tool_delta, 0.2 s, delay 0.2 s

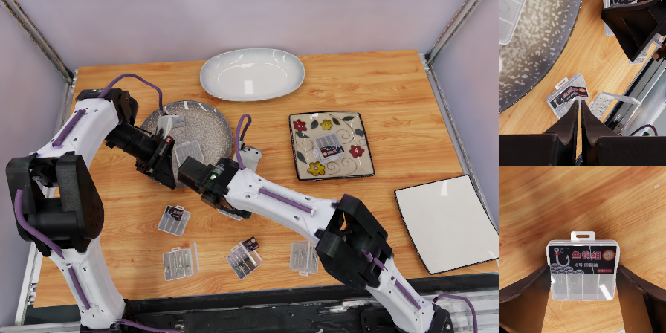R -36 778 244, 16 91 38, 92 -1 -39, 65. L -185 716 274, 65 73 -20, 61 -66 -43, 0. Camera 795, 0 91 40, 100 0 0

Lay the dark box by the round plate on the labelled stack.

R534506455507501495486 L509514512501500497500
